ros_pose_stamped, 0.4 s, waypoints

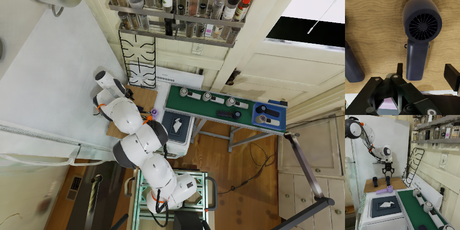R 540 337 122, -6 -23 -97, 97 -24 0, 62. Camera 132 -7 1152, 31 3 -95, 6 -100 -1
pose: {position: {x: 0.5398, y: 0.3367, z: 0.1219}, orientation: {x: 0.782, y: 0.612, z: -0.097, w: 0.073}}
gripper: {position: 0.0623}

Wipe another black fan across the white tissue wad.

pose: {position: {x: 0.5370, y: 0.3260, z: 0.0795}, orientation: {x: 0.781, y: 0.612, z: -0.098, w: 0.072}}
gripper: {position: 0.0624}
